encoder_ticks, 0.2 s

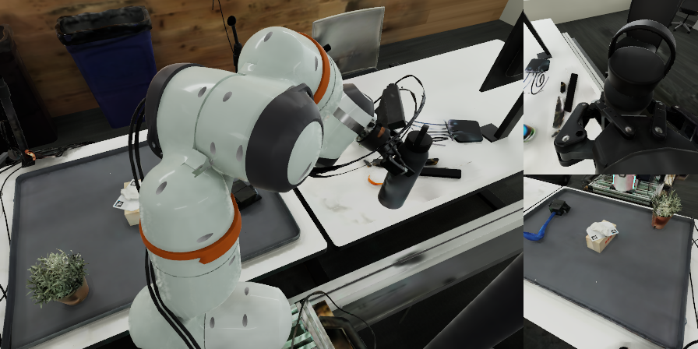R joints -25 7 -35 -125 -69 134 -64, 202 -591 250, -45 -68 -58, -83 56 -1, 75. Camera -210 -4 880, 62 -26 -74, -39 -92 -1
1766,2126,1655,622,1259,3577,1319,75

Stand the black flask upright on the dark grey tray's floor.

1765,2121,1654,632,1253,3577,1294,36
